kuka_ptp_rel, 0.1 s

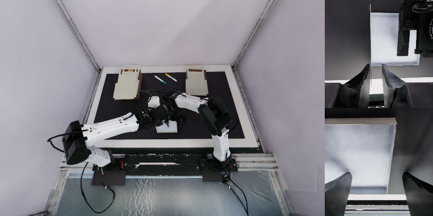R joints 39 118 80 -54 -1 38, 251 -68 16, -4 0 -100, 2 -100 0, 75. L joints -60 89 67 -44 -32 -55, 228 42 135, 63 -5 -78, 2 -100 8, 13. Camera -101 -15 855, 49 3 -87, 1 -100 -3

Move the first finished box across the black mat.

R: GRIP(75.7)
L: GRIP(12.9)
